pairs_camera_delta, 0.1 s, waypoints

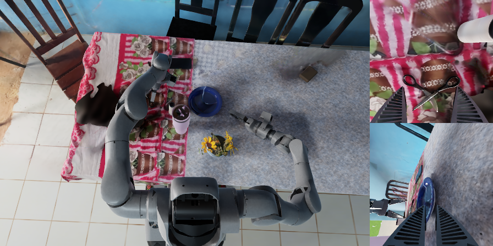R 266 -56 1382, -70 -46 55, 41 37 83, 22. L -176 -184 1421, -22 29 93, -17 93 -33, 108. Camera 1328, 1 -35 -94

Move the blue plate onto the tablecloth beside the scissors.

R: position x=-14 y=-22 z=+15 rotation rx=-1.5 ry=-1.3 rz=+0.5 grip=-1 | L: position x=+0 y=+2 z=+6 rotation rx=-0.1 ry=+0.1 rz=+0.4 grip=-1
